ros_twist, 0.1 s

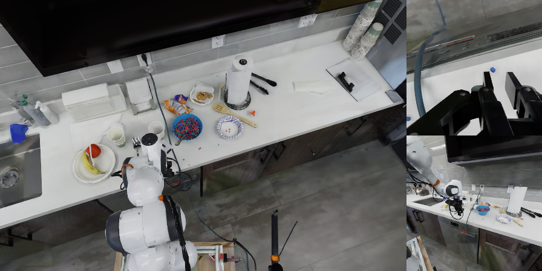R 433 68 51, -3 -1 -100, -4 100 -1, 21. Camera -52 -147 1360, 47 -1 -88, -1 -100 0

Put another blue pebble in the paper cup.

twist: {linear: {x: -0.010, y: -0.001, z: -0.050}, angular: {x: -0.02, y: 0.02, z: 0.04}}
gripper: {position: 0.021}
